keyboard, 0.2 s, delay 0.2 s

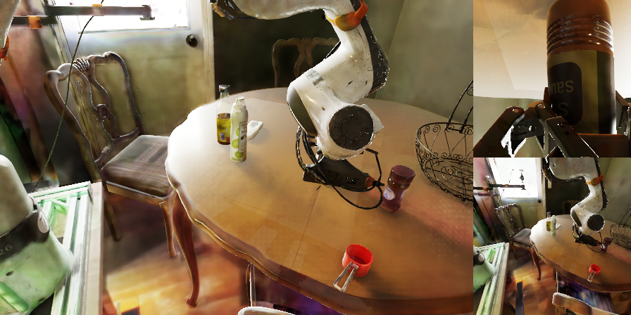R 265 387 648, 24 57 78, -96 -1 29, 59. Camera 483, 1 55 84, 100 -1 0

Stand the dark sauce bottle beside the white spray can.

> d1 r5 x40
